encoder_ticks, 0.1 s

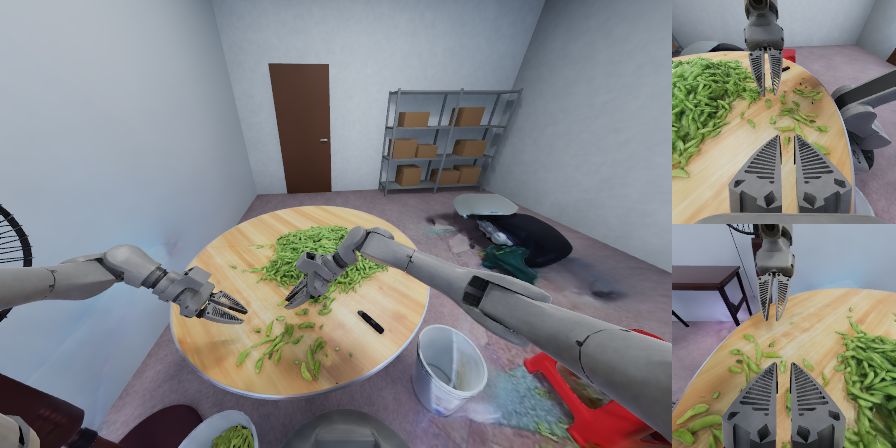R joints -1 -22 -63 -88 16 -36 56, 467 193 85, -9 71 -70, 99 12 0, 23. L joints -37 79 127 -67 -52 -35 -71, 416 337 86, 2 -72 -69, -100 -3 1, 24. Base. Camera 49 26 645, 86 1 -51, 0 -100 -1
2038,1802,1332,1049,2234,1636,2684,23,1632,2942,3488,1283,1453,1650,1235,24,0,0,2048

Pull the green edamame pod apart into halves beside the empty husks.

done
